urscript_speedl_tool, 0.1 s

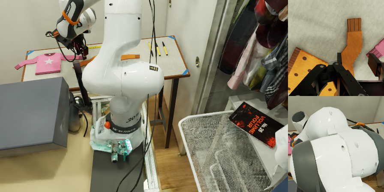R -339 906 1065, 0 100 0, -67 0 74, 50. Camera 932, 0 76 65, 100 0 0

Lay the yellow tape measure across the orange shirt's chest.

speedl(in_tool([-0.144, -0.008, -0.017, 0.00, 0.03, 0.30]), a=5)
rq_move(94)
